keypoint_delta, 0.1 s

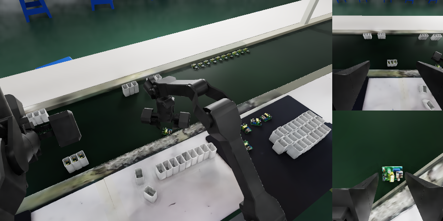R 1 682 561, 5 99 12, 98 -3 -18, 50. L -280 358 268, -37 64 67, 88 1 48, 86. Camera 689, 0 72 70, 100 0 0

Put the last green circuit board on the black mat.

R501506501504500499495500502 L500500500
